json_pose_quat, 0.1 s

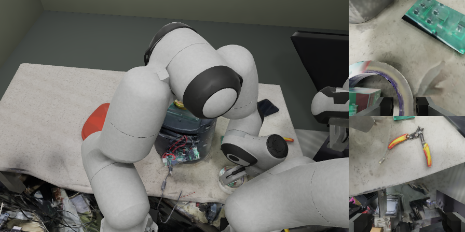R 324 -442 181, 0 0 -100, 98 -20 0, 77. L 228 -176 31, 22 16 -96, 55 -83 -1, 24. Camera -315 5 971, 64 8 -77, 12 -99 0
{"right": {"position": [0.324, -0.442, 0.181], "rotation": [0.000, -0.773, -0.634, 0.001], "gripper": 0.077}, "left": {"position": [0.228, -0.176, 0.031], "rotation": [0.045, -0.948, -0.285, -0.131], "gripper": 0.024}}

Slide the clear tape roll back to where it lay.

{"right": {"gripper": 0.078}, "left": {"position": [0.228, -0.177, 0.026], "rotation": [0.044, -0.948, -0.286, -0.131], "gripper": 0.027}}
